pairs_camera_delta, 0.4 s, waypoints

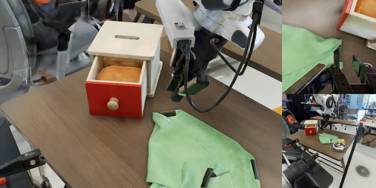R 70 -6 788, -37 72 59, -19 -68 71, 30. Camera 527, 0 -80 -59

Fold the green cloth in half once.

position x=+0 y=+32 z=+24 rotation rx=+0.4 ry=-1.4 rz=+1.4 grip=-1
